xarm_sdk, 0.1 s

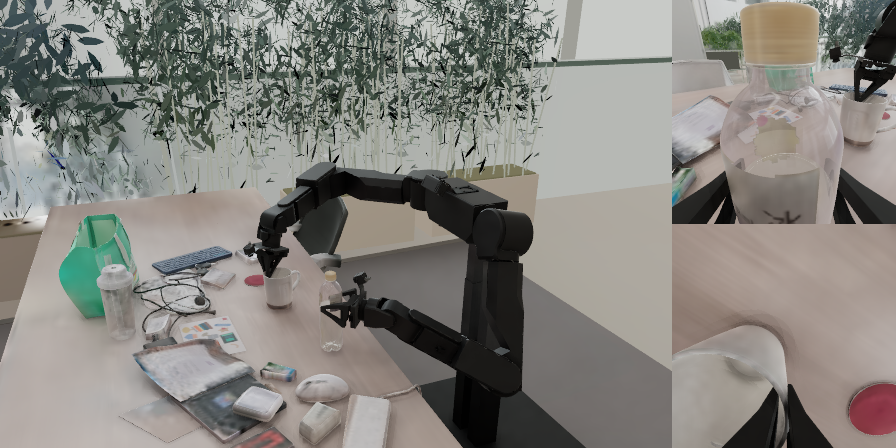R 637 -251 96, 15 10 -98, 50 -87 -1, 6. L 555 68 131, 76 -64 0, -64 -76 0, 61. Base. Camera 1060 1421 887, -34 -88 -34, -93 36 0
right.set_servo_cartesian([636.9, -250.9, 96.5, -179.6, -10.5, 29.7])
right.set_gripper_position(48)
left.set_servo_cartesian([554.9, 67.6, 131.0, -43.0, -89.8, -177.1])
left.set_gripper_position(519)
base.move(0.0, 0.0, 0.0)

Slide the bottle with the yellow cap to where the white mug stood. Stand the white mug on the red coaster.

right.set_servo_cartesian([637.5, -250.8, 96.5, -179.6, -10.5, 29.7])
right.set_gripper_position(0)
left.set_servo_cartesian([555.8, 66.9, 130.7, -56.7, -89.6, -163.1])
left.set_gripper_position(424)
base.move(-0.2, 0.0, 0.0)
